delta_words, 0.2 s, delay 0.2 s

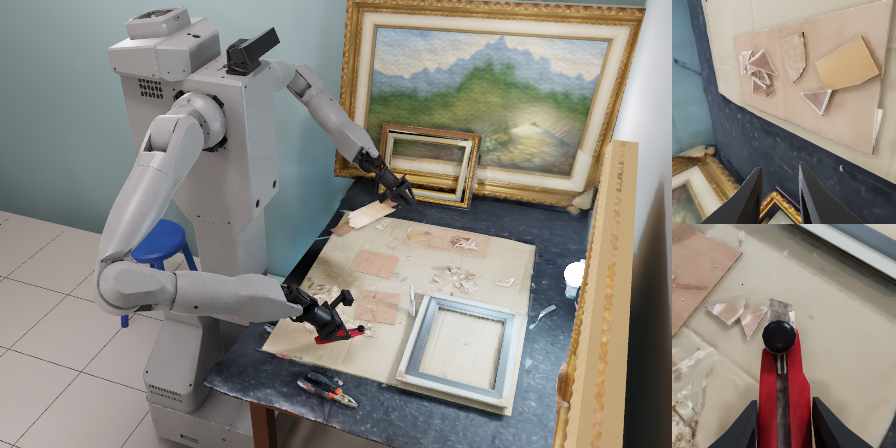R 24 1237 1271, 65 73 20, 31 -2 -95, 33. L 268 1189 1872, 71 62 -33, -56 79 26, 23. Camera 1301, 0 56 83, 100 0 0

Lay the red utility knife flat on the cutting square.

R right 47 up 6 away 127 tipaway 2 ccw 19 tipright 1 close 14 L right 0 open 1
